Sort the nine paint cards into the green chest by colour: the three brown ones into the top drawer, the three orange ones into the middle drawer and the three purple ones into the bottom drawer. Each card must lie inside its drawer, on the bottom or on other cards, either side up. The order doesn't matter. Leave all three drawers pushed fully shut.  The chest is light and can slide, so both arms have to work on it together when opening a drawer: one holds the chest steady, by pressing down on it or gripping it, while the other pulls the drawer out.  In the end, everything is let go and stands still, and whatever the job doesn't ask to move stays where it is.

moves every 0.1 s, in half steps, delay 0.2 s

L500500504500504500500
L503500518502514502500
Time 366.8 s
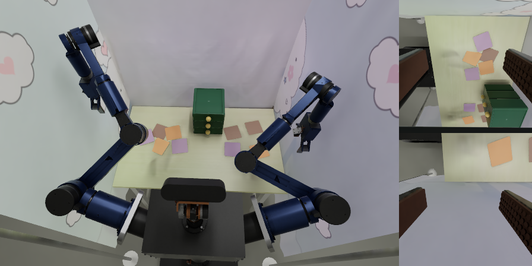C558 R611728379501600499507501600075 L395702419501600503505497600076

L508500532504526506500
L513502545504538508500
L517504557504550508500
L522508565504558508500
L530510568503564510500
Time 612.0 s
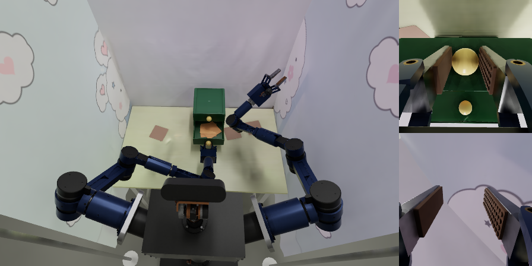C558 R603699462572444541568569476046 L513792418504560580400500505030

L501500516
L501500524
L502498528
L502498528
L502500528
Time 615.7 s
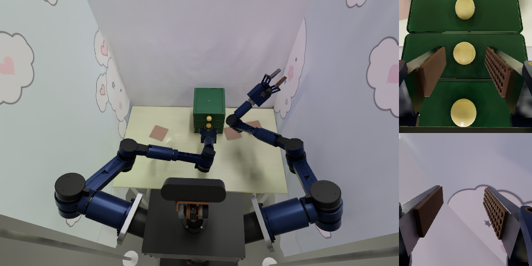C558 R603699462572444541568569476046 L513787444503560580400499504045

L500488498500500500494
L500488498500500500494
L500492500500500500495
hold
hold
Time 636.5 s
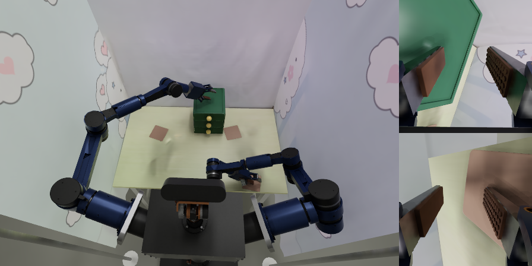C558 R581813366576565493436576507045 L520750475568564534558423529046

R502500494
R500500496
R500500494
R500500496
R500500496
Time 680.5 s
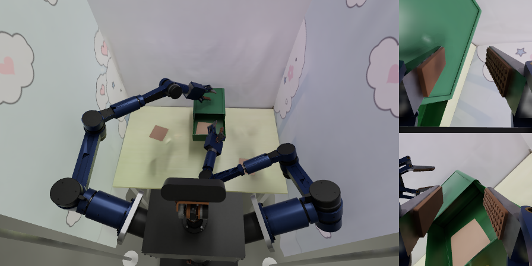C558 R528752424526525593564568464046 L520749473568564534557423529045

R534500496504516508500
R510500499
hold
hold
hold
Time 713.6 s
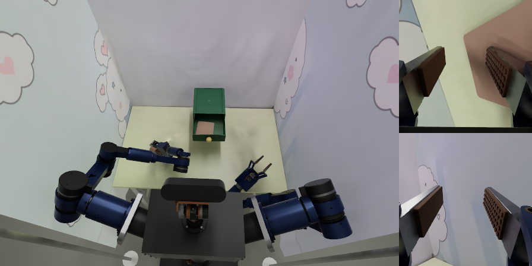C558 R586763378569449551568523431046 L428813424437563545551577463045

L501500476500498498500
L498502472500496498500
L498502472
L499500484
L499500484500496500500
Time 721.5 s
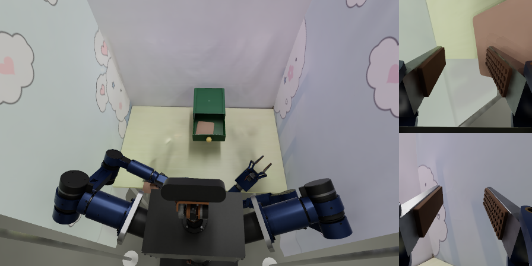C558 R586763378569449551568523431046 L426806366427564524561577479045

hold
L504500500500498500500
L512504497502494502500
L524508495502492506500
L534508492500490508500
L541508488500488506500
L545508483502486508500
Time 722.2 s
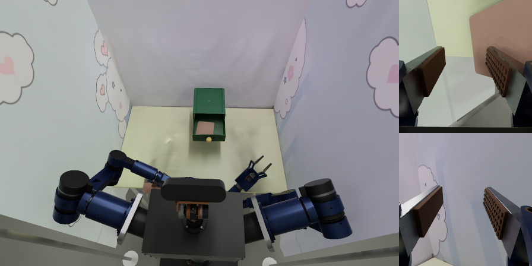C558 R586763378569449551568523431046 L430806365424562521559579483045

L547504477502486508500
L546500471500486506500
L540498472500488506500
L535498474502490506500
L525498479502490504500
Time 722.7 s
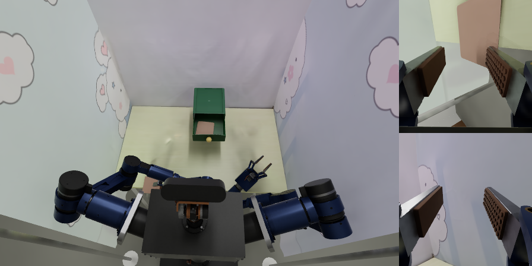C558 R586763378569449551568523431046 L441808360418556511555583491045

L515498487
L508498496
hold
hold
hold
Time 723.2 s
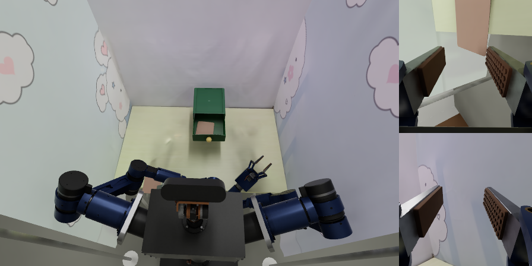C558 R586763378569449551568523431046 L445807356416554507554584495045

hold
L498512500
L498524500
L498528498
L498528498
L498528498
L498526498
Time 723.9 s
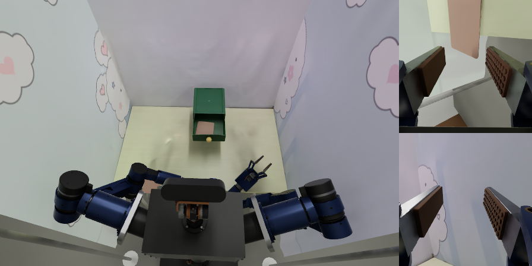C558 R586763378569449551568523431046 L445812357416554507554584495045

L498526498
L498522498
L490516499
L482516501
L474510501
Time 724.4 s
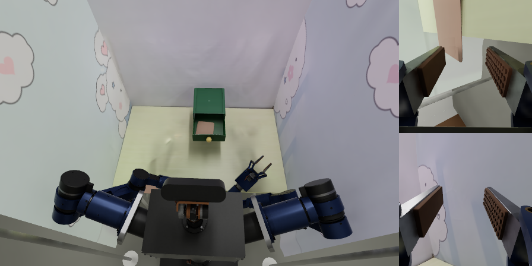C558 R586763378569449551568523431046 L444818356416554507554584495045

L472502502
L472500504
L472500504
L470500504
L478500501
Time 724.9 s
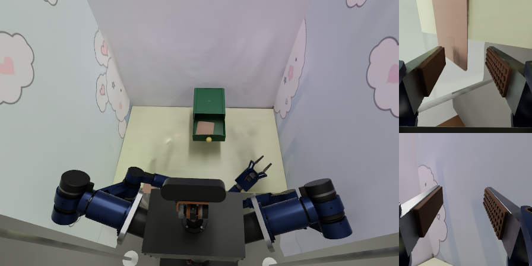C558 R586763378569449551568523431046 L438820357416554507554584495045

L484500501
L482500503
L488498503500500500495
L496494500500500502495
L500486500500500500489
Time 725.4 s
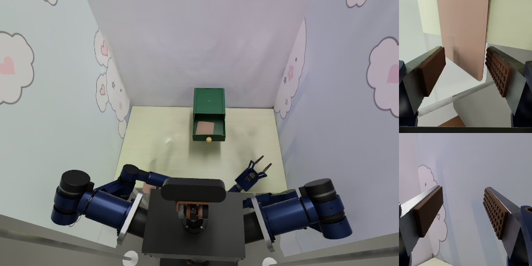C558 R586763378569449551568523431046 L433820358416554507554584495044

L498482500500500500489
L496480502500500500489
L496478500500500500489
L494476502500500500489
L492478502500500500489
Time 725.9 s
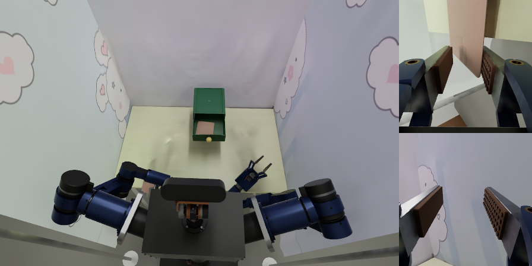C558 R586763378569449551568523431046 L432816357416554507553584495027

L488478503500500500490
L488478503500500500492
L494474502500500500494
L498472502500500500495
L500474502500500500495
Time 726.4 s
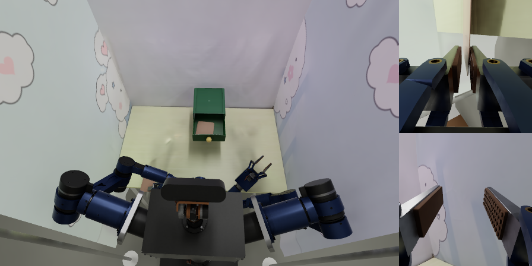C558 R586763378569449551568523431046 L430809357416554507553584495007

L500474502
L500472502
L500484502
L500496502502500500505
hold
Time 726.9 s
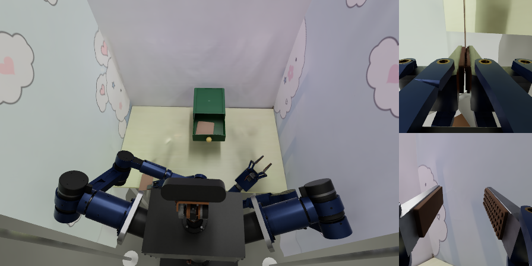C558 R586763378569449551568523431046 L430803358416554506553584495001

hold
hold
L507498514500504498500
L529490548504514492500
L557474593511526485500
L585450629515536481500
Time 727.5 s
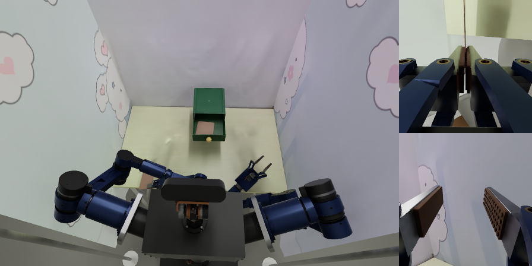C558 R586763378569449551568523431046 L431802361417555509554584494001

L609424650519546481500
L627394659525554483500
L637366651527558488500
L635346631530558494500
L628340605530552498500
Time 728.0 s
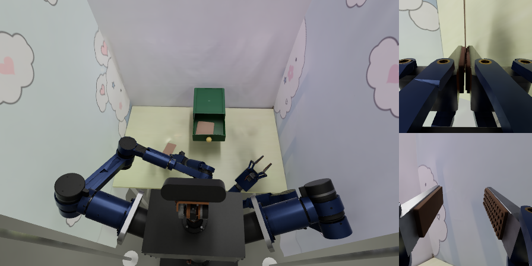C558 R586763378569449551568523431046 L459782398439561550562576481001

L610348576528544500500
L583376547524534503500
L547426525514520503500
L517474509504506502500
L502494502
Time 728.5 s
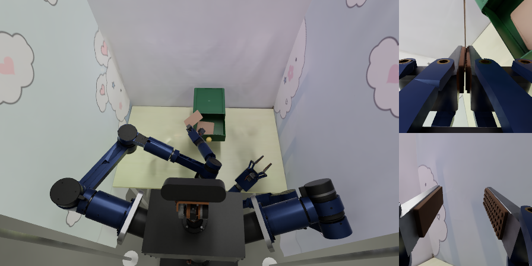C558 R586763378569449551568523431046 L488745420468545583552582476001

hold
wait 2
L504502502498504502500
L513508513492512506500
L521516525487522515500
L528518532483530521500
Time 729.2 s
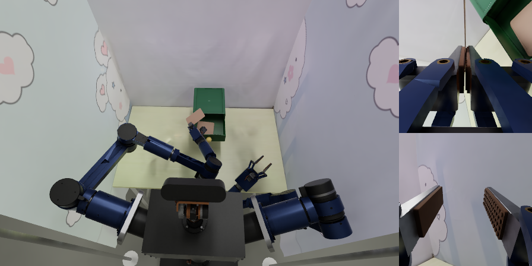C558 R586763378569449551568523431046 L490744421470545584549583472001

L532518536481536523500
L534516536481540525500
L534512534485540523500
L528508529489534519500
L521504521493526514500
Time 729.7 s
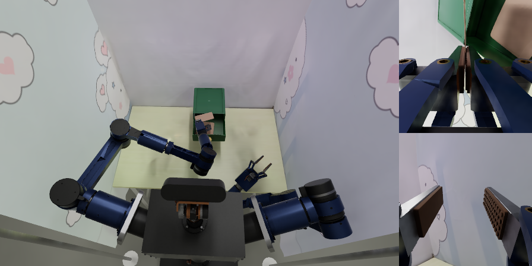C558 R586763378569449551568523431046 L499749430488555582516583447001

L513500513496516508500
L504500504498506502500
hold
hold
hold
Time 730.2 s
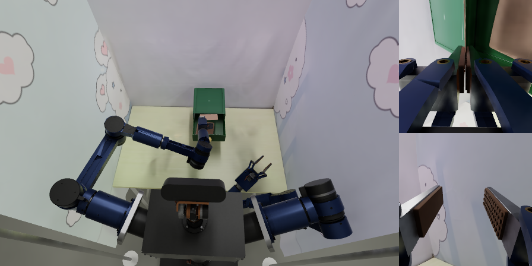C558 R586763378569449551568523431046 L503750433497559581499581441001

hold
L498510506498500502500
L501520514496502502500
L501524514494502500500
L499524514494500500500
L501524514494502500500
L501524514
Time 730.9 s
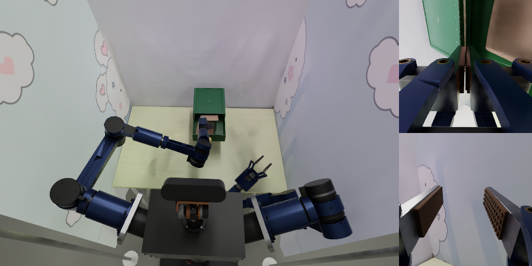C558 R586763378569449551568523431046 L504754435498561579497579439001

L497522516494500500500
L499524514492500500500
L499522516494500500500
L499522516494500500500
L499522516494498500500
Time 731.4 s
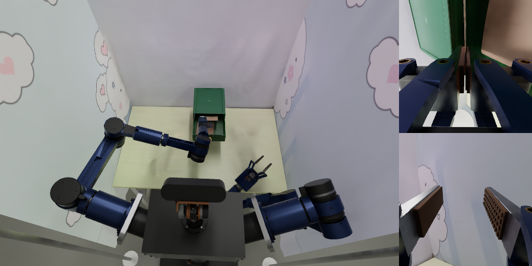C558 R586763378569449551568523431046 L504760439499566575496575434001

L499516510
L500512506
L500512508
L500508504500500500540
L500502500500500500540
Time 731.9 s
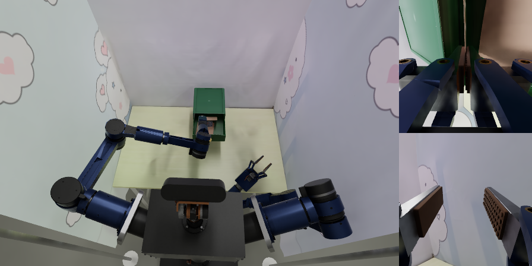C558 R586763378569449551568523431046 L504765443498568573496573432001

L500500500500500500533
L500500500500500500514
hold
hold
hold
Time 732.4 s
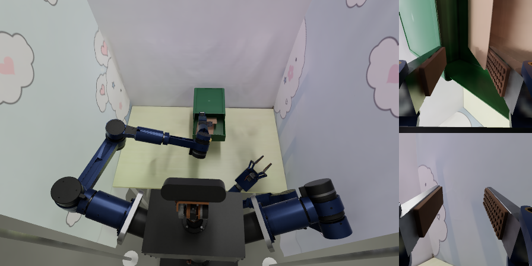C558 R586763378569449551568523431046 L504766443498568573496573432043

hold
L500492492
L499486484
L501482484
L501482484
L501482482
L499482482
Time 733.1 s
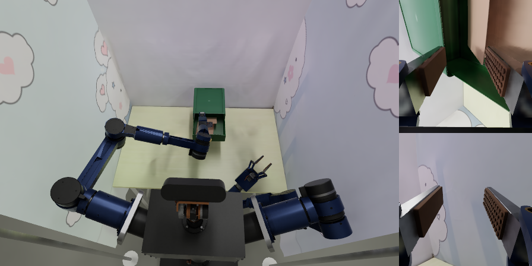C558 R586763378569449551568523431046 L504763440498568573496573432043

L499478488504500500509
L502474494508500500509
L502478496506502500506
L500482496504502500495
L500484498506500500495
